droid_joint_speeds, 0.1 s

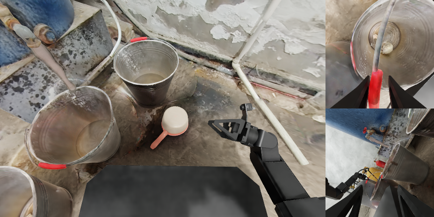R joints 6 19 7 -79 -109 42 68, 424 -142 369, 30 94 15, 39 2 -92, 56. L joints -74 -48 64 83 81 -23 -77, 113 653 432, 2 -9 -100, 38 -92 9, 29. Torso joints 300. Base. Camera 220 24 823, 50 2 -87, 1 -100 -1

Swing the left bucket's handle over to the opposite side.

[0.00, 0.00, 0.00, 0.00, 0.00, 0.00, 0.00, 0.44, 0.00, 0.41, 0.18, 1.12, -0.01, 0.72, 0.13, 0.74, 0.000, 0.000, 0.000, 0.00]
